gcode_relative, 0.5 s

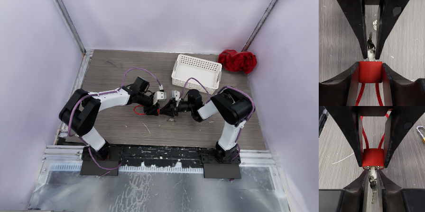R 227 3 78, -3 99 -15, 100 2 -6, 14. L 228 27 78, -4 -78 -62, -100 -2 9, 34. Camera -192 26 909, 48 -1 -88, 2 -100 2

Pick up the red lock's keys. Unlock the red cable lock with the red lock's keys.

T1 G91 G1 X7.1 Y3.5 Z0.4 A0.5 B19.4 C3.8 S8.1
T2 G91 G1 X0.2 Y1.1 Z-0.8 A0.6 B-8.8 C-1.1 S27.0
